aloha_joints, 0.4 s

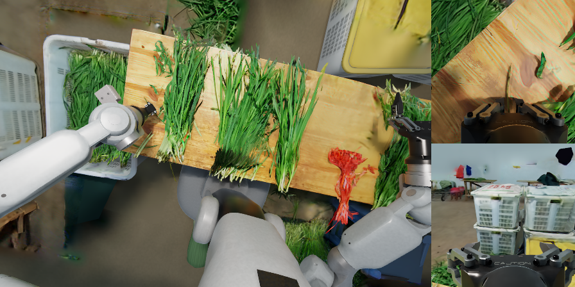R joints -68 78 55 106 6 -22 -40, 541 -318 206, 92 28 -26, 29 -96 2, 101. L joints 37 -5 34 -113 -148 0 -53, 265 407 10, 7 6 -100, 77 -63 2, 16. Camera 345 174 723, -18 -4 -98, 29 -96 -1
[0.639, -0.091, 0.600, -1.971, -2.583, -0.002, -0.922, 0.16, -1.185, 1.353, 0.952, 1.842, 0.100, -0.381, -0.707, 1.00]

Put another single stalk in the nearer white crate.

[0.636, -0.097, 0.599, -1.968, -2.589, -0.003, -0.936, 0.01, -1.185, 1.353, 0.952, 1.842, 0.100, -0.381, -0.707, 1.00]
